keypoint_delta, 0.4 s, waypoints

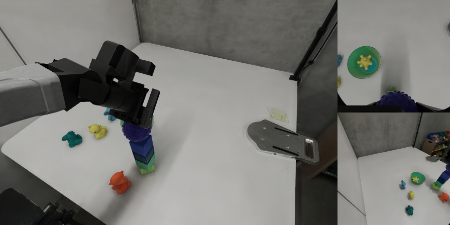R -100 380 335, 28 78 56, 90 0 -44, 67. Camera 668, -2 72 69, 100 3 0

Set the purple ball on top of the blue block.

R500516502508501497495501502
